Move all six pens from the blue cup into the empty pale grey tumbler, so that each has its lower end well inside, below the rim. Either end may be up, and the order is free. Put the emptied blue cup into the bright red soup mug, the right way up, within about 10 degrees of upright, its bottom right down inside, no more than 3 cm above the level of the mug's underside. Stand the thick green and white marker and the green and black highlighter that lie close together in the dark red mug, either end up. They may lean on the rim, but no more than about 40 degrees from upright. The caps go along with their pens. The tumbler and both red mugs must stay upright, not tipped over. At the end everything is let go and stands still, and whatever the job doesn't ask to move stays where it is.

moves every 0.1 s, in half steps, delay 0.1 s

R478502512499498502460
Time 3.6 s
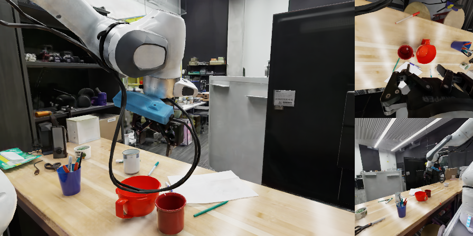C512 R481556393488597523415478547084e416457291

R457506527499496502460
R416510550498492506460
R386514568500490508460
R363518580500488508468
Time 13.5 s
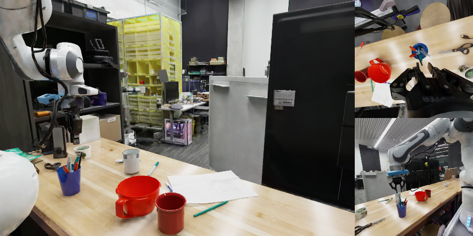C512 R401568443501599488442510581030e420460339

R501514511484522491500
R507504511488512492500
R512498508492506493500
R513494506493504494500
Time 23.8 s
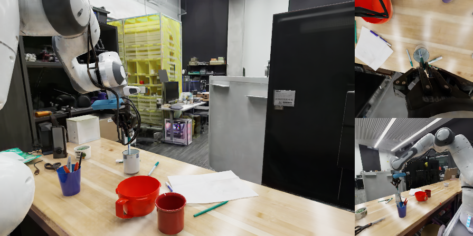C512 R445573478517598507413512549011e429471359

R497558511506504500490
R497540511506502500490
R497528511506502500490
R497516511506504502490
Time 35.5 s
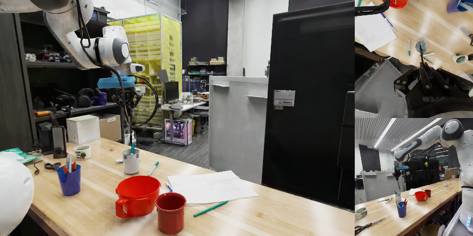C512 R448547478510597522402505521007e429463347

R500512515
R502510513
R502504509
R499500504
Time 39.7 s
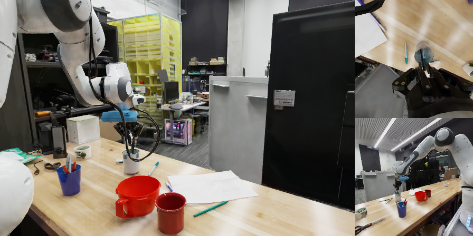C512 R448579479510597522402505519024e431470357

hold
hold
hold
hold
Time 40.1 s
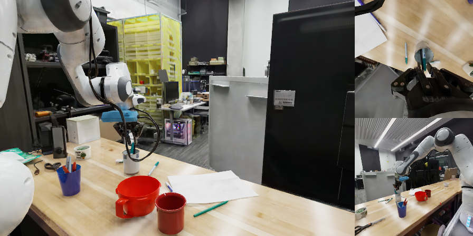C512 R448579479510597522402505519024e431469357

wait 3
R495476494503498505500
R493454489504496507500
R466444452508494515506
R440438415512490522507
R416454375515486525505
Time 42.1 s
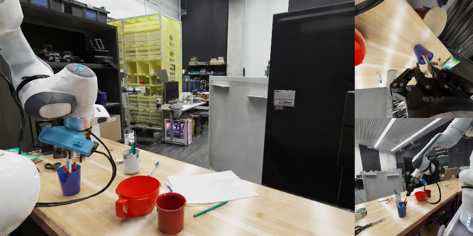C512 R409575427470586541406466501030e419455308

R494486498506496502500
R494486500506496502500
R493486502506496502500
R493488502
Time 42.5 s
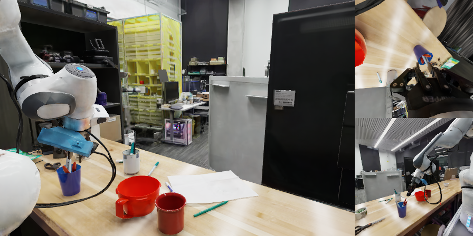C512 R409575427469585542406466499030e419455307

R494492500
R496496499
hold
hold
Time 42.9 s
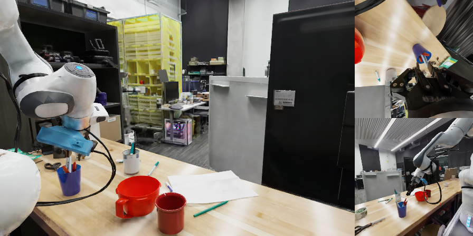C512 R409573427468584543406466498030e419455306

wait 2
R491518510
R484534518
R481552528
R483564537
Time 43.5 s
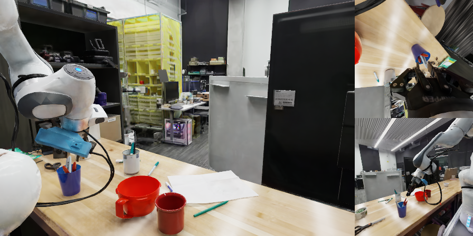C512 R406575426467584544407465497030e419455308

R484566545
R487564550
R493548544
R499532537
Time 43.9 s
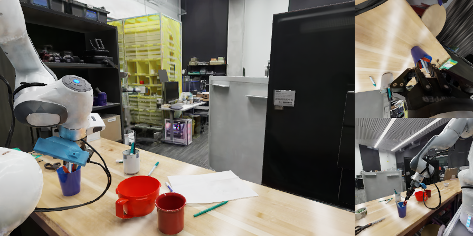C512 R404583429467584543407465497030e420455317

R502520530
R503510526
R502508521
R502508521
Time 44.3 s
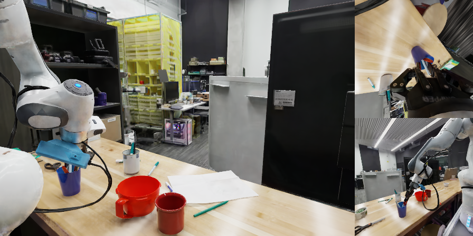C512 R404584431467584543406465497030e419455321

R501508517
R500508513
R500506506
R501504502
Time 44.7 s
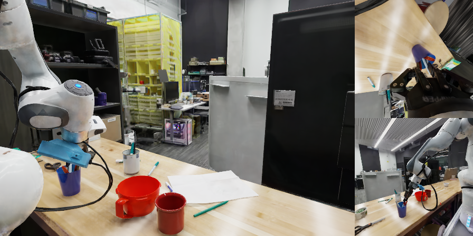C512 R404585433468585543406466498030e419456323

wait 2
R501496498
R501496498
R501496498
R501496498
R501496498
R501496498
R499496498
R499496498500500500470
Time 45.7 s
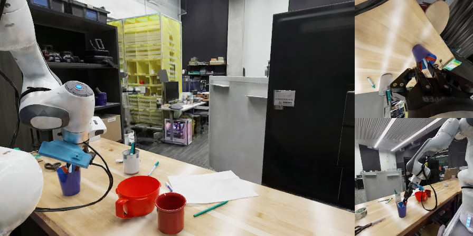C512 R404586433468585543406466498030e419456324

R499496498500500500470
R499496498500500500473
R499498498500500500483
R499500496500500500489
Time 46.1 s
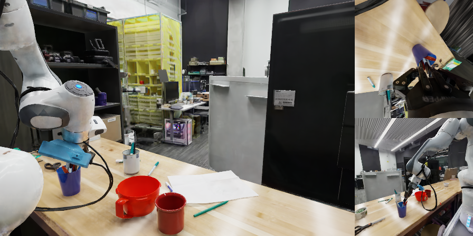C512 R404585433468584543406466498012e419456324

R499500496500500500489
R499500496500500500489
R499500496
R499500496
R499502496
R499502496
R504482493
R507462490
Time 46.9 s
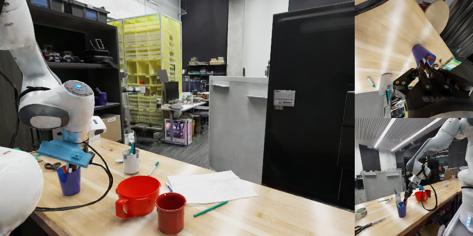C512 R404585433468584543406466498012e419455322

R513430483
R520406477
R516372480492500500490
R511348483485500495490
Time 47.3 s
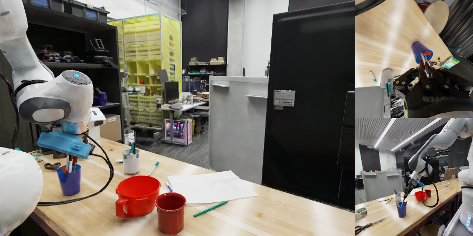C512 R405574433469585543406467496012e419455313

R524348511474500488490
R537356542468500482490
R567390585463500476490
R589424621457498475490
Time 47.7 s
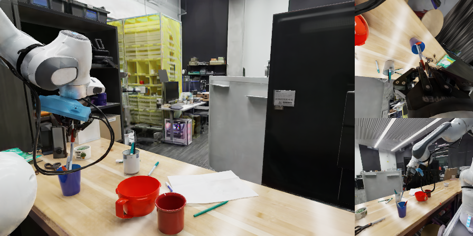C512 R407552434474590535404473497012e417455302

R606472647453498476490
R613508667451498477490
R615534681451498477490
R616544685451500477490
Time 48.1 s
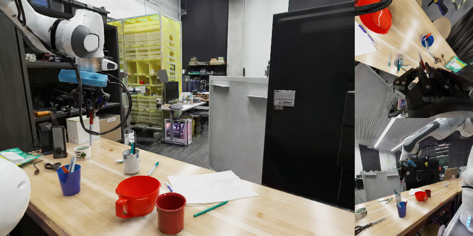C512 R422543451489598515401490497012e421457324

R609544674454500480490
R604540663458502481490
R584526638469504485490
R568514616479506487490
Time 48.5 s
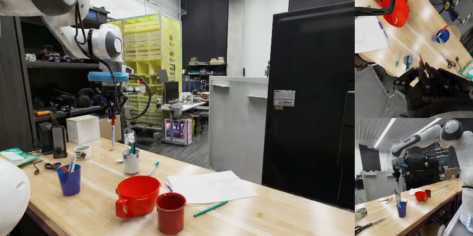C512 R434549470499600494400499494012e429467352

R549504579486506492490
R537506544490506493490
R530510526492506493490
R528512512493508494490
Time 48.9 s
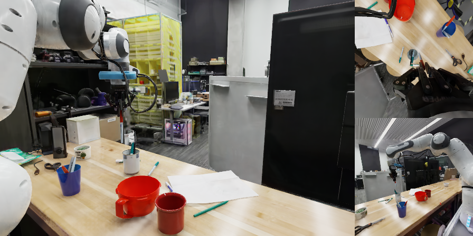C512 R437548479501600491400500494012e432476365

R527514508493508494490
R528516504493508496490
R523516507495506496490
R516510509
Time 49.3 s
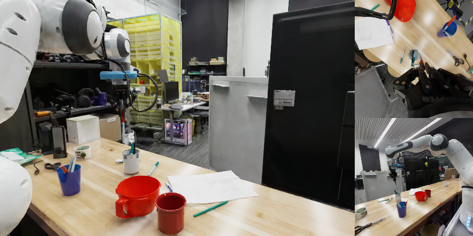C512 R440549479502599488400502496012e432478367

R507502506
R501496502
R498492499
R499494498
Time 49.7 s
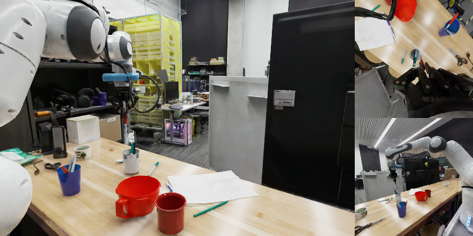C512 R441550480503599488400502498012e433480369

R499496496
R500500494
R502500494
R502500494
R502500494
R500500494
R499500496
R499520496
R501542498
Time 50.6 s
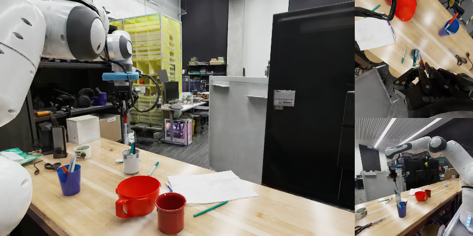C512 R441550480503599488400503498012e433480369

R500578500504498501490
R501606504506500500490
R501614504506500500490
R499610502506500502490
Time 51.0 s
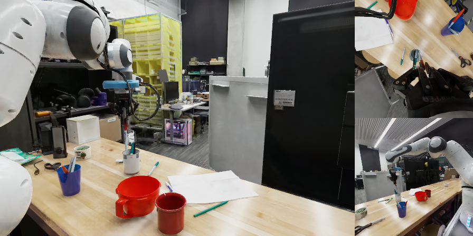C512 R441562480503599488400503497012e433480369

R501592504506500502490
R500578506506500502490
R502564509506500500490
R501556511506502500490
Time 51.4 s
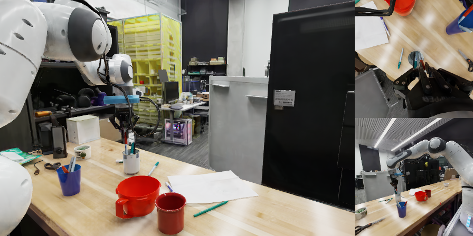C512 R441574479503599488400503496012e433481370

R500540513506502500490
R500526513
R500514515
R500508515
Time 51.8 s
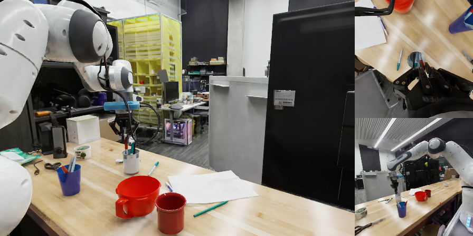C512 R441579478503599488400503497012e433482370

R500508515
R500508515
R501508511
R500506506
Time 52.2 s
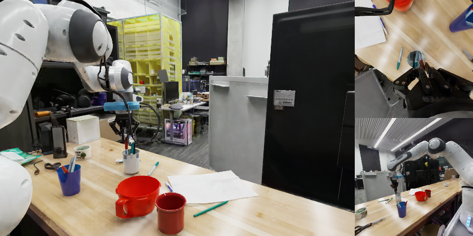C512 R441579480503599490400503497012e433482370

R501504504
hold
hold
hold
